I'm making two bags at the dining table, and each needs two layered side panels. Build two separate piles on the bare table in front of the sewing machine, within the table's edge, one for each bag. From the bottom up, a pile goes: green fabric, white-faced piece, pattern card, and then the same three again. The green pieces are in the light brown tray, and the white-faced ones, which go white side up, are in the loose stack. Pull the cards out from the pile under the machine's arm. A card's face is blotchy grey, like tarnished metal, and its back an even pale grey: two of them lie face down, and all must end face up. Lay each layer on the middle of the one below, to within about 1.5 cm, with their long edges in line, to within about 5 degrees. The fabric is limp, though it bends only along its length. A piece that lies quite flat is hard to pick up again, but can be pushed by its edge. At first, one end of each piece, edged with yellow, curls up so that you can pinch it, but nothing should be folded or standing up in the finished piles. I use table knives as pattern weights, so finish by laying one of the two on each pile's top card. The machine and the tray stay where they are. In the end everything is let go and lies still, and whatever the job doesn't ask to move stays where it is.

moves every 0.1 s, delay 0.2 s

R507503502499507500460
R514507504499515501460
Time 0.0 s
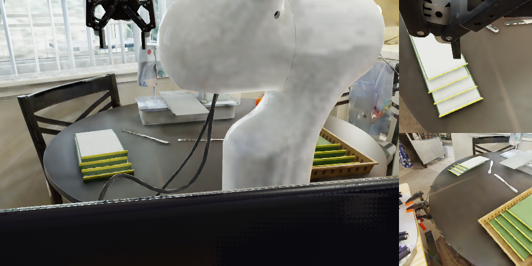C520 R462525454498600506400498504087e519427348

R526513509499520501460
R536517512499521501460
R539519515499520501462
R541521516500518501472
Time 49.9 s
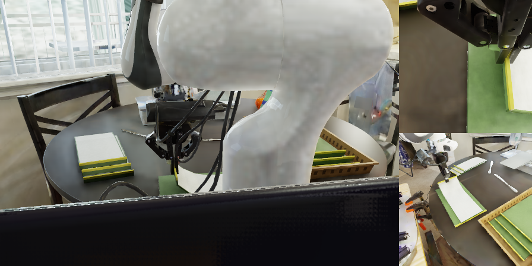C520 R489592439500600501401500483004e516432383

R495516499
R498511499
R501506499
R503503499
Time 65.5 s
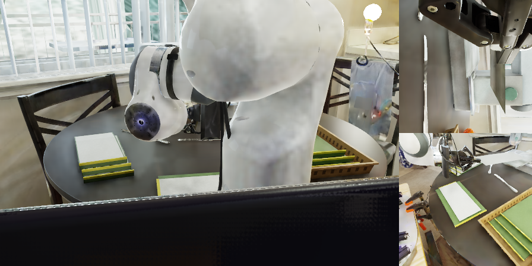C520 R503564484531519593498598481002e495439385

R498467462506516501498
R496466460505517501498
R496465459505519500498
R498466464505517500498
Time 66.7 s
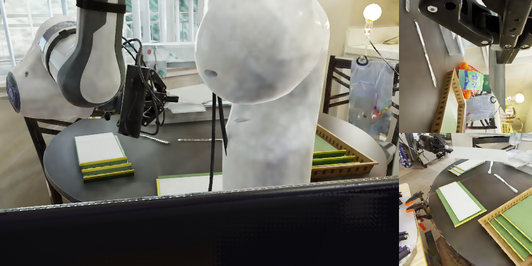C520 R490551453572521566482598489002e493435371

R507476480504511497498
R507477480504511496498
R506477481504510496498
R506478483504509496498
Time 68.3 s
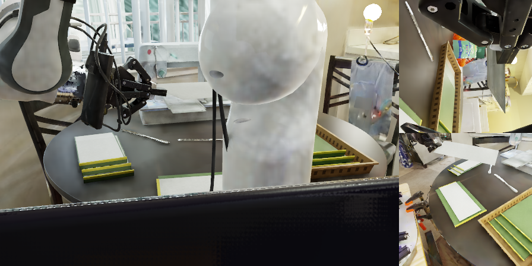C520 R486544441584522549478597494001e492435369

R506494497502501498498
R504497499
R503499499
R502500500
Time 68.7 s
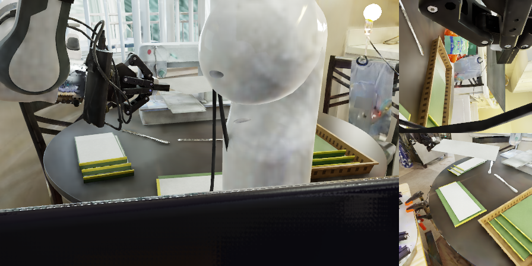C520 R487541440586518548482598496001e492435369

hold
hold
hold
hold
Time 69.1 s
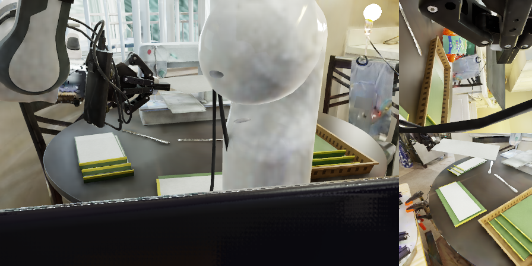C520 R488541440586517548482598497001e492435369

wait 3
R500500501480496490498
R500500501460492478498
R500500501446489470498
R499500501455491476498
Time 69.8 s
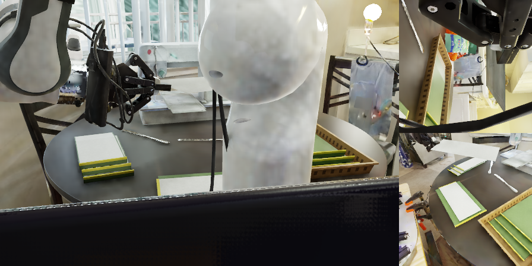C520 R488541440586517548487598488001e492435369

R499500501451490473498
R499499501445488469498
R499499501439487466498
R499499501453490474498
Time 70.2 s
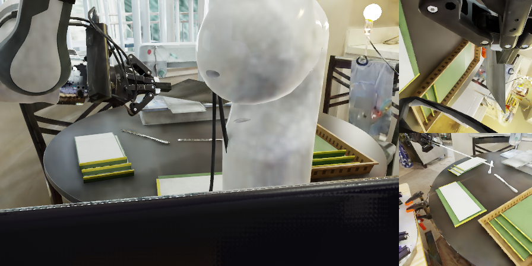C520 R488541440586517548515581444001e492435370

R499498502450489472498
R499498502445488469498
R499498502439487466498
R499498502453490473498
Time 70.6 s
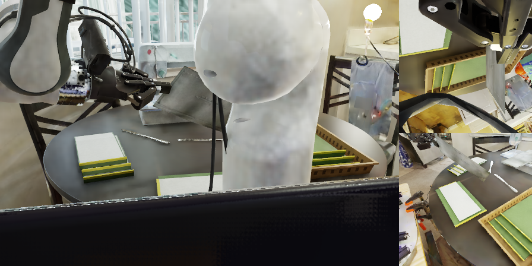C520 R488542439586517548540534415001e492435370

R499498502450489472498
R499497502445488469498
R499497502439487465498
R499497502453489473498
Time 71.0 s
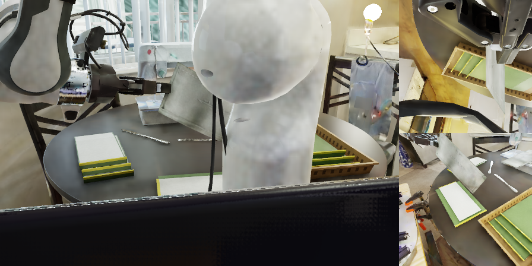C520 R488542439586518548551475418001e492435370

R499497502450489472498
R499496502445488468498
R497511502454489475498
R495526502466491485498
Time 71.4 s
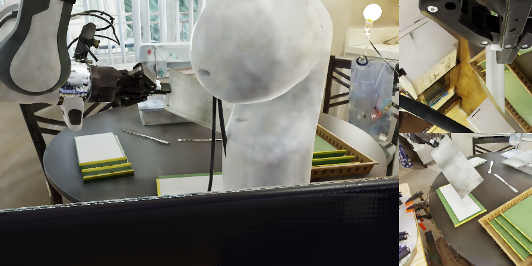C520 R488542439586518548544425450001e492435371

R493537502477493493498
R492548502482495497498
R491553502484496498498
R491553502486496499498
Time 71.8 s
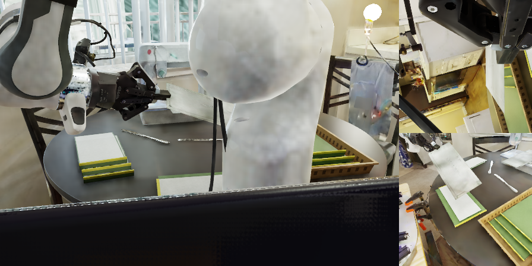C520 R488547439585521549534408481001e491436372

R491542504489497499498e481517521
R490536505490497499498e483517520
R488532507491497500498
R488530508492497500498
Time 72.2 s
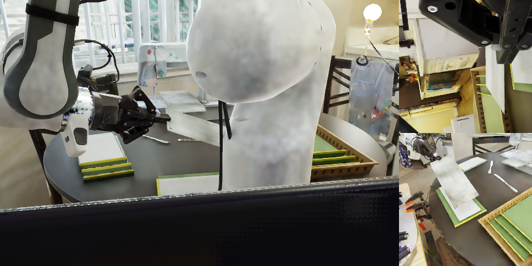C520 R487559438584526548533406493001e486440376

R489527508493497500498
R490524508493497500498
R490521508494497500498
R491519508494497500498
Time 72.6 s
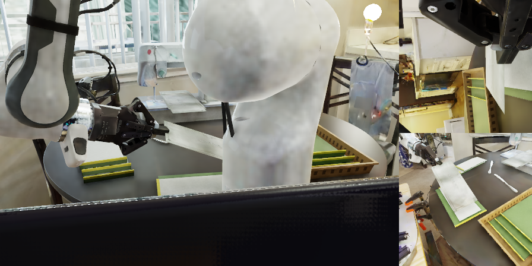C520 R486566438583529548534406498001e484442379

R491518508495497500498
R491518508495497500498
R491518507495497500498
R492515507495498500498
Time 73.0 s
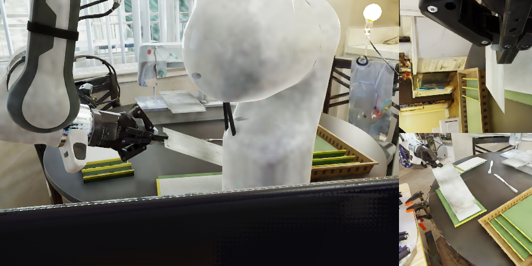C520 R486569438583530547534406501001e482444380

R493512507496498499498
R493510508497498499498
R493509508497498500498
R493508507497498500498
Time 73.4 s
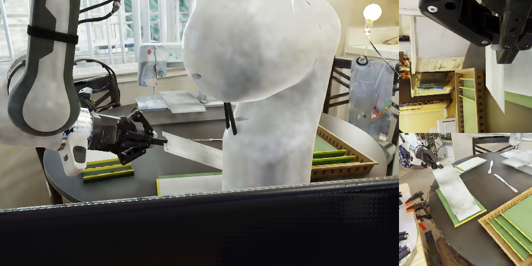C520 R485571438582531547534406502001e481445381

R494507507497498500498
R495507506498498500498
R497505505
R499504503
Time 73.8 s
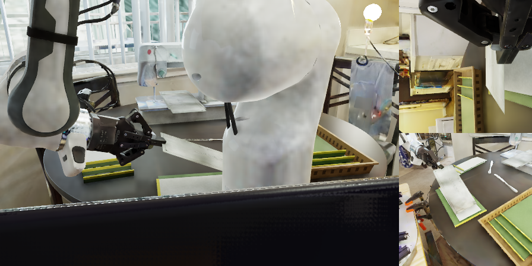C520 R484572439582532548534406504001e481445382

hold
hold
hold
hold
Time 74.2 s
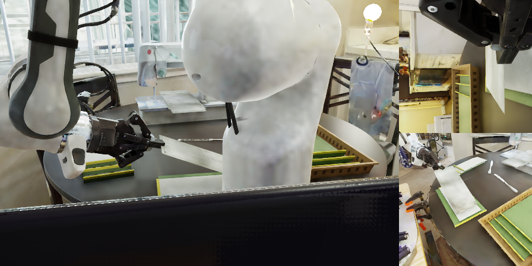C520 R484573439582532548534406505001e480446383

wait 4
R500498499
R499498499
R499498499
R506504500
R513510501
R512523501499500502498
R510534499499501504498
R503541497499501508498
R499545496500501512498
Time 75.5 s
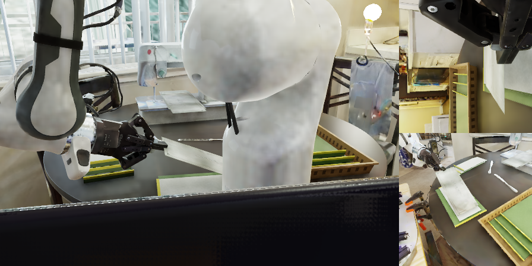C520 R485576440581534548535407507001e480447383

R499542497499502515530
R501538497499502517530
R505531498499503517528
R509523498499503517518
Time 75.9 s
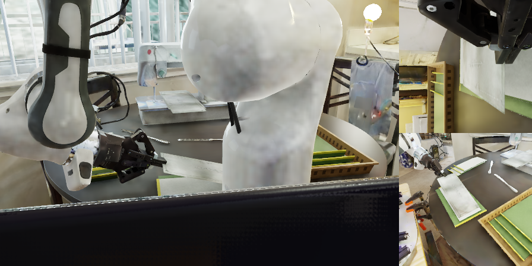C520 R484587440576543548545411509009e479449386

R509517497499502517509
R508512496499502518500
R506506495499502518500
R503501494499502518500
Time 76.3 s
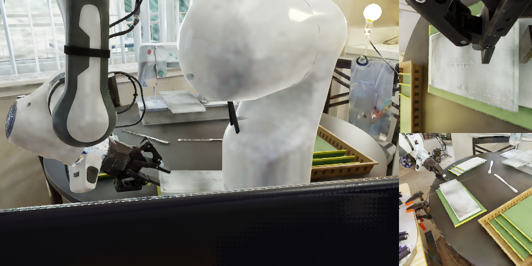C520 R484595441569557546558420512032e481448388

R496498493500502514500
R490496492501502509500
R490496492501502505500
R488487491501502503500
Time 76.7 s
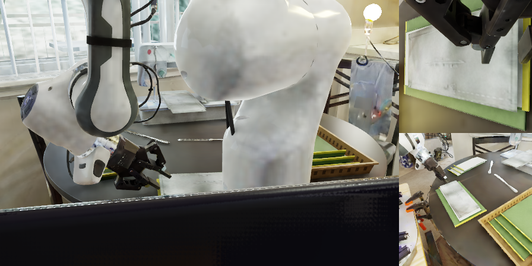C520 R483597441559567544570430513032e486445388

R485477490501502502500
R488479490501503501500
R494482492
R501487493
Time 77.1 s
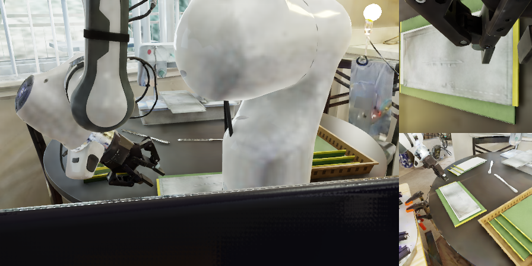C520 R479595440557569545573432513032e488443386

R506492493500502498500
R507495492500502497500
R508495492500502497500
R506495493
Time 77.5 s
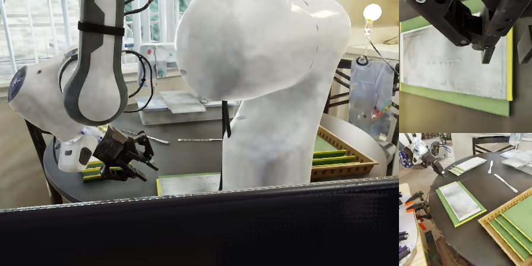C520 R476592440556570545573433513032e489441384

R503496496
R501497499
hold
hold
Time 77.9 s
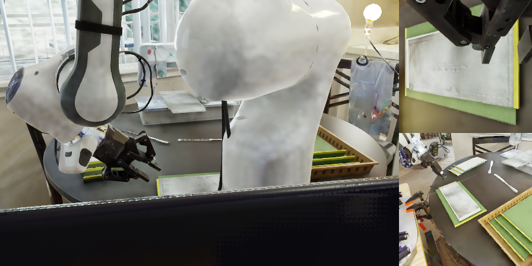C520 R478591438558568544572432512032e489441384

hold
hold
hold
hold
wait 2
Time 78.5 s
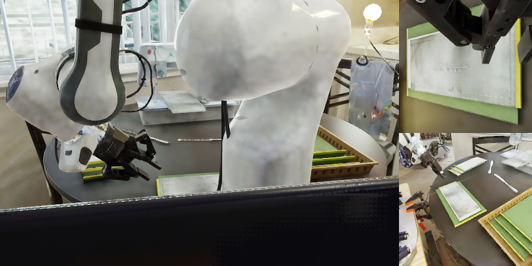C520 R478590439558568544572432511032e490441384

R503493501502505505495
R507485503503509511495
R515479506505514516500
R523475509506517520500
R533476511506518521500
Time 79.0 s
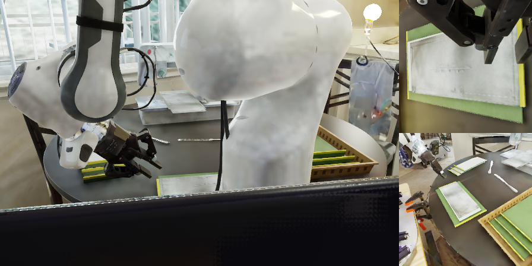C520 R479589439558570542574434507027e492439383

R539478512506518521500
R532484508505514518500
R533488509505513516500
R533491511505512515500
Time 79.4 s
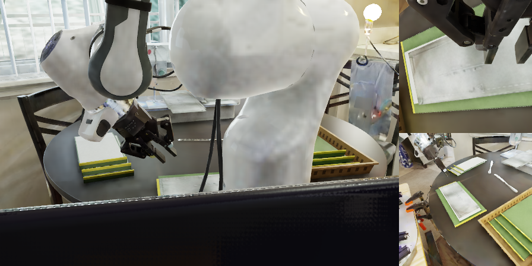C520 R489582444553577536584447491027e503433378

R534494512505512515500
R538495515505512515500
R540496516504513514500
R541496517504513514500
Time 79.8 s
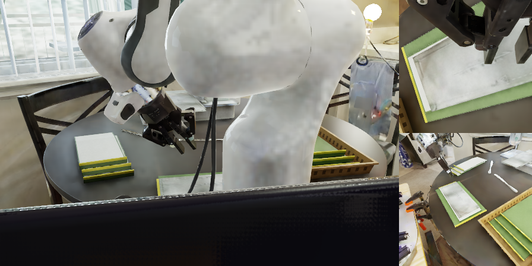C520 R500579447548582532588457478027e512430374

R527497512504509511500
R527498513504508510500
R529499513503508510500
R535500516503510511500
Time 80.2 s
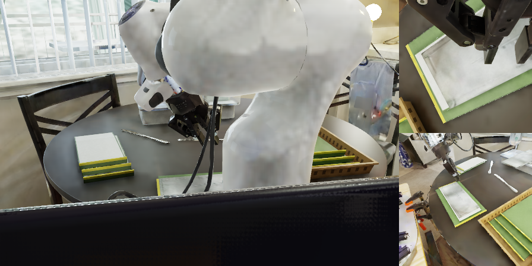C520 R513578452543586529588467466027e518429373

R528500513503508510500
R530501515502507509500
R532501518502507509500
R537502521502508510500
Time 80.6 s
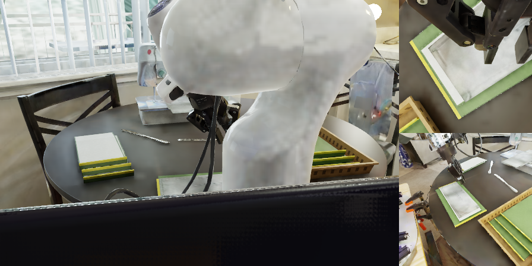C520 R523578455539588526586475457027e521429374

R529502519502506508500
R531504520501507508500
R532507521500509508500
R538509524500510509500
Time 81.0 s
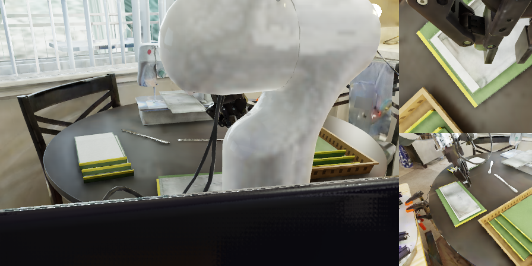C520 R533577458534591525584482449027e525429374

R530509522501507506500
R533510523501507506500
R535511523501508507500
R540511526500510508500
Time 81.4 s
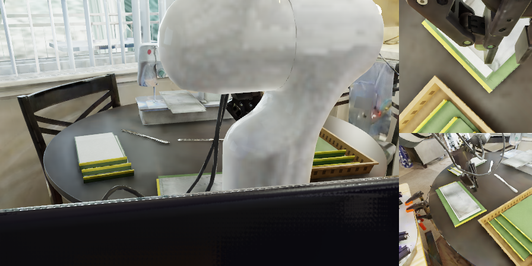C520 R543577462530593522580487441027e526430377

R534510523501507506500
R535511524501508505500
R535512524501509506500
R540513527501510507500
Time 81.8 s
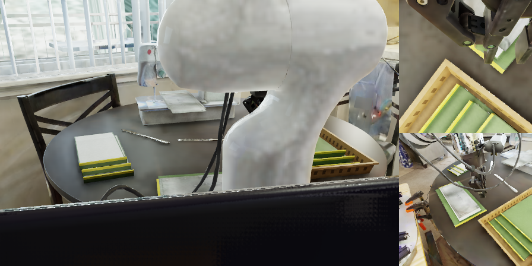C520 R553578466526595518574492434027e528431382

R532511524501507505500
R534513525501508504500
R536514526500510505500
R540515528499512506500
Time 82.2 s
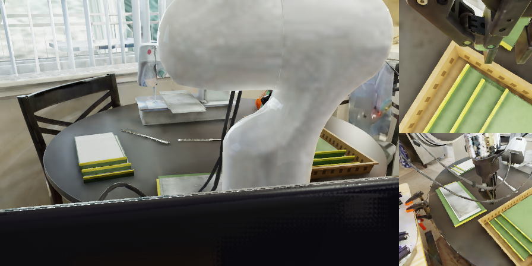C520 R564579470521597515567497426027e530433386

R533514523499509505500
R535516522498510505500
R536517522497512506500
R536517523497513507500
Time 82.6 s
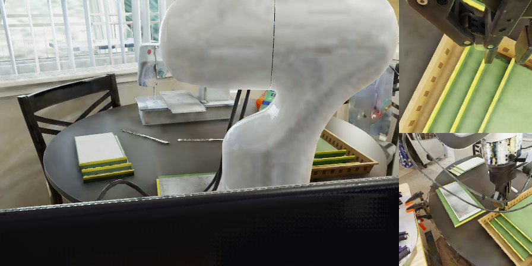C520 R574580475517598514559501419027e534436391

R540519525496516508500
R539521525495518509500
R531520522496514507500
R526522521495516507500
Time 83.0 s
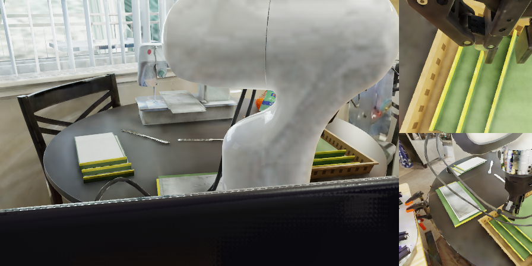C520 R584582479512599510546503411027e540440396

R521523518495517508500
R515520516495515506500e520524521
R512522514496512505500
R508522511497509503500
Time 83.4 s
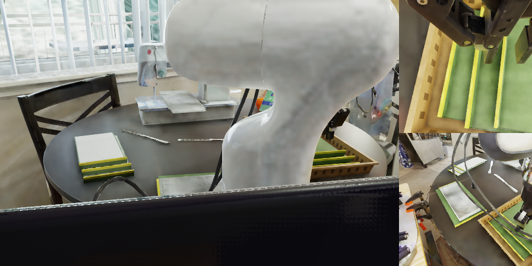C520 R592586482505600504532503405027e545445401

R506523508497508502500
R505522507497507501500
R503520507498506501500
R503519507498506501500
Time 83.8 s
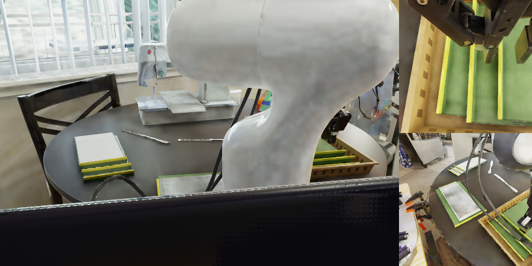C520 R594589483502600502525502403027e549449404

R504518507498506501500
R504517506498505501500
R504514506498505501500
R503512505498504501500
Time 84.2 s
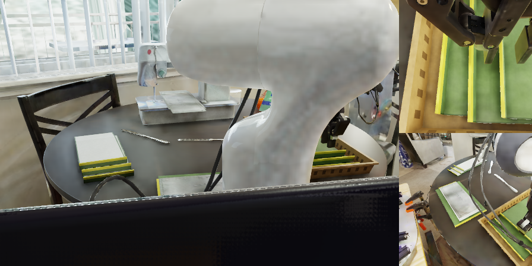C520 R594593484501600501522501402027e550451406

R502510505499503501500
R502509505499503500500
R502509505499503500500
R502509505499503500500
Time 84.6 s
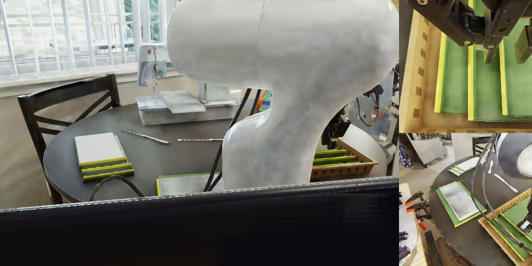C520 R594594484500600501521501402027e550452407

R501508504
R501506503
R501503502
hold
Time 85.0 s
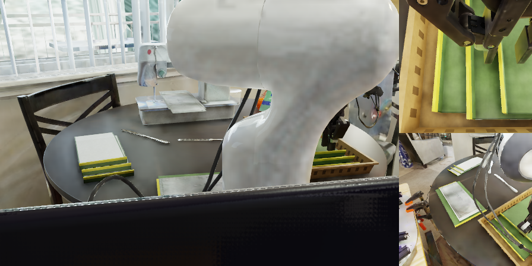C520 R595595485500600500519500402027e551453408

hold
R499498499
R499498498
R499498498
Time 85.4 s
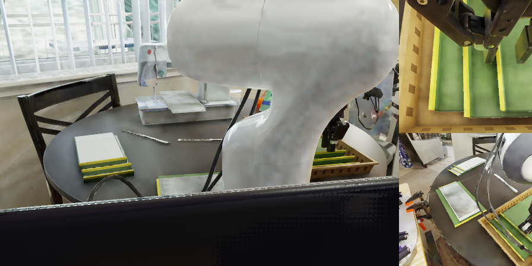C520 R595596486500600500518500402027e551454409

R499498498
R499499498
R500499498
R500498498
R500499497
R500499497
R500505495
R500511493
R500514495
R501516499
R503514503
R503512504
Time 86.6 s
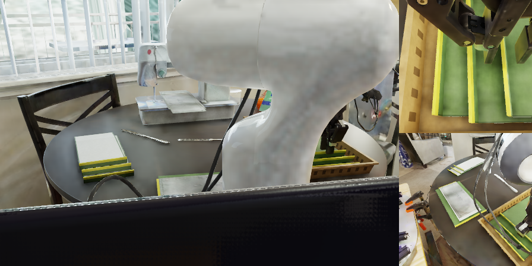C520 R594598484499600499518499402027e551454409

R504509506
R505507507
R505506507
R505506507
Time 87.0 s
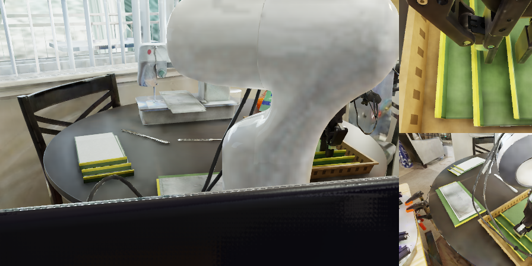C520 R593599483499600498518498402027e552455409

R504506506502500499473
R503505505501500499473
R502503504500500499476
R501501503500500500486
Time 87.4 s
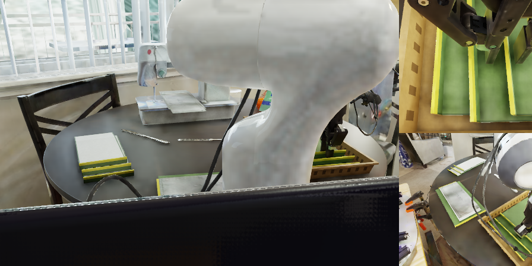C520 R594600484500600500518500402019e552456410

hold
hold
hold
hold
